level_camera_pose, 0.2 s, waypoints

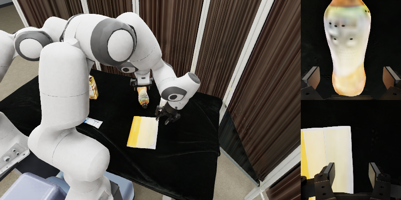R 66 734 623, -37 93 6, 91 38 -14, 47. L -55 703 864, -6 96 29, -99 -1 -14, 85. Camera 792, 0 68 73, 100 0 0
R516684406463593506591538486047 L486676466494596529401499486085

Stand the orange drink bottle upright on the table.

L487686466496596529401500486085
